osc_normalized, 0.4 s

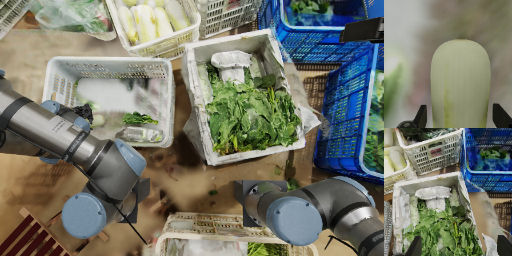R 382 -324 792, 47 2 -88, 2 -100 -1, 87. L 341 581 49, 0 0 -100, -94 -35 0, 79. Camera 150 -14 1129, 16 2 -99, 2 -100 -1

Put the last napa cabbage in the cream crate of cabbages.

[0.000, 0.000, 0.000, 0.000, 0.000, 0.000, -1.00, 0.001, 0.002, 0.006, 0.000, 0.000, 0.000, -0.79]
